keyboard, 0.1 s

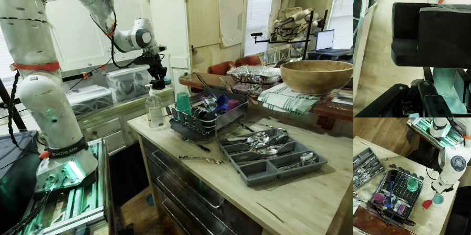R -125 246 1053, 12 98 15, -83 2 55, 24. Camera 490, -4 43 90, 99 10 0

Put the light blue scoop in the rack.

> d14 r1 s2 q3 x24
